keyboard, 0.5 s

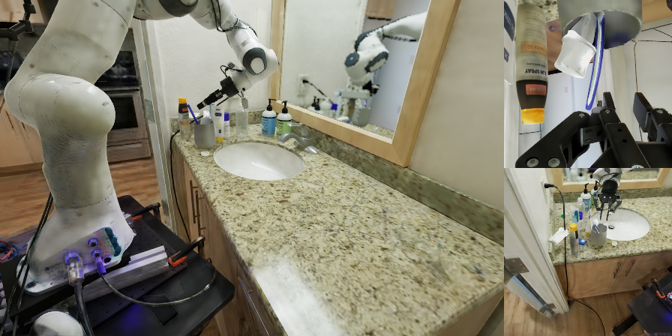R -204 210 1019, -85 53 -6, 2 -8 -100, 27. Camera 392, 1 43 90, 100 -2 0

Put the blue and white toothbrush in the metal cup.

> d43 r35 w3 z5
